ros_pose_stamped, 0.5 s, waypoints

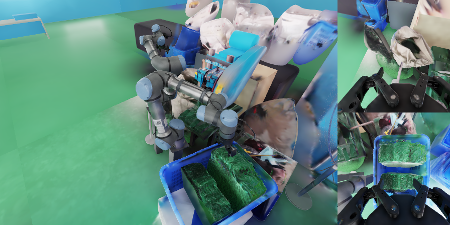R 120 -605 348, 22 4 -97, 1 -100 -4, 88. L 263 600 484, 39 28 -88, 54 -84 -3, 87. Camera -424 -998 1151, 32 68 -66, 91 -42 0
right_pose: {position: {x: 0.1205, y: -0.6053, z: 0.3484}, orientation: {x: -0.994, y: -0.005, z: -0.112, w: 0.020}}
right_gripper: {position: 0.0876}
left_pose: {position: {x: 0.2630, y: 0.6003, z: 0.4838}, orientation: {x: -0.930, y: -0.271, z: -0.233, w: 0.083}}
left_gripper: {position: 0.0873}

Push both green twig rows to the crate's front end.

right_pose: {position: {x: -0.0582, y: -0.6292, z: 0.2614}, orientation: {x: -0.999, y: -0.002, z: -0.030, w: 0.025}}
left_pose: {position: {x: 0.0922, y: 0.7208, z: 0.4807}, orientation: {x: -0.859, y: -0.448, z: -0.213, w: 0.127}}
